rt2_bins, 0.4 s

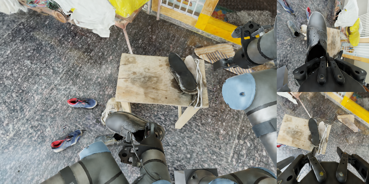R 465 -350 741, 29 4 -96, 15 -99 0, 77. L 249 -36 661, 68 1 -73, 72 -17 67, 7. Camera 134 7 1292, 39 -2 -92, -3 -100 1

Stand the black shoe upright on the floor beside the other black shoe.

0 128 128 128 128 128 128 30 144 116 25 140 150 150 255
